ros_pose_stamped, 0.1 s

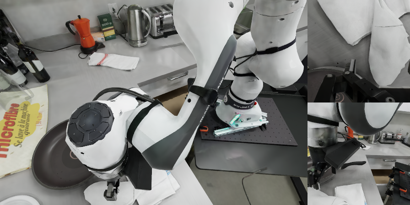R 483 379 566, 6 -3 -100, -4 100 -4, 84. Camera 360 507 1100, 5 -64 -77, -100 -7 0
pose: {position: {x: 0.4833, y: 0.3787, z: 0.5657}, orientation: {x: -0.022, y: 0.999, z: -0.018, w: 0.030}}
gripper: {position: 0.0844}

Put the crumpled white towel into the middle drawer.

pose: {position: {x: 0.5098, y: 0.4052, z: 0.5186}, orientation: {x: -0.013, y: 1.000, z: -0.004, w: 0.017}}
